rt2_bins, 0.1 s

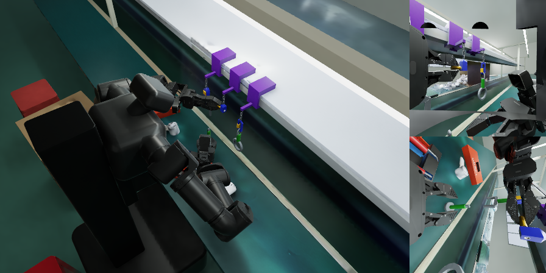R 342 38 95, 55 74 -38, 79 -61 -5, 41. L 420 53 289, 63 -78 -1, 0 1 -100, 14. Camera -234 -789 1292, 37 54 -76, 82 -57 -1

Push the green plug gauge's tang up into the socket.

0 134 129 127 131 118 123 156 128 128 128 128 128 128 255
